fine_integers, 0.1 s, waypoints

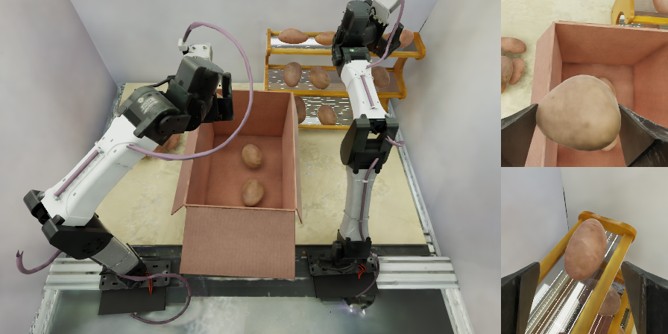R 590 -479 343, 42 -91 0, -91 -42 0, 88. L 332 52 351, 83 -12 -54, -8 -99 8, 82. Camera -122 -17 859, 48 -4 -88, -6 -100 1
59024,-47850,34329,15228,-9736,15187,8840,33174,5179,35086,26636,-516,14412,8169

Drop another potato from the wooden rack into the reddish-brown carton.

59809,-50221,34000,15193,-9840,15165,8840,31704,3529,32169,26669,-538,14347,4097
